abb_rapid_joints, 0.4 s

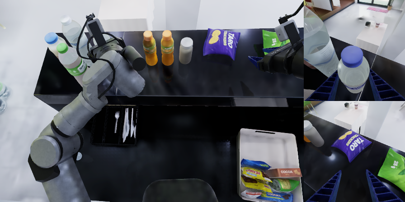R joints 12 -134 -31 -77 32 -54 66, 525 -325 526, 71 34 -62, 43 -90 0, 56. L joints -114 49 -65 -73 47 92 20, 626 197 530, 81 37 -45, 41 -91 0, 60. Camera 141 -10 1099, 39 7 -92, -4 -100 -9
T_ROB_R: MoveAbsJ [11.8,-133.6,-30.7,-77.3,32.1,-54.1,66.2], vmax, fine, tool0;
T_ROB_R: g_MoveTo 56.0;
T_ROB_L: MoveAbsJ [-114.1,49.4,-65.3,-72.8,47.2,92.1,19.8], vmax, fine, tool0;
T_ROB_L: g_MoveTo 60.4;

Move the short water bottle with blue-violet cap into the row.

T_ROB_R: g_MoveTo 56.3;
T_ROB_L: MoveAbsJ [-114.2,49.1,-65.4,-72.5,46.9,92.3,19.6], vmax, fine, tool0;
T_ROB_L: g_MoveTo 73.6;
